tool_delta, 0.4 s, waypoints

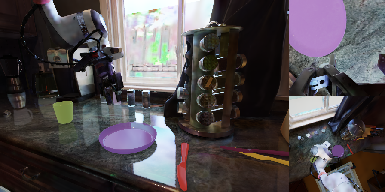R -123 156 578, 25 93 -27, -69 37 63, 64. Camera 252, -1 23 97, 100 3 0

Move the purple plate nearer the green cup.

R540491507508499508499
